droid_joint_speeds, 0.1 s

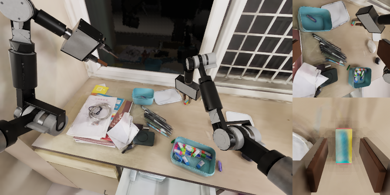R joints 158 -106 -84 -47 -26 105 51, 742 -253 29, 18 -20 -96, -75 -67 0, 30. L joints -150 -99 109 -99 -48 112 -52, 667 151 340, 26 -66 -70, -22 -75 63, 74. Torso joints 474. Base. Camera 134 2 629, 72 0 -69, 0 -100 0

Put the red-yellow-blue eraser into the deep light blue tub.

[-0.04, 0.01, 0.00, 0.03, 0.01, -0.06, 0.02, 0.67, 0.00, 0.00, 0.00, 0.00, 0.00, 0.00, 0.00, 0.00, 0.000, 0.000, 0.000, 0.00]
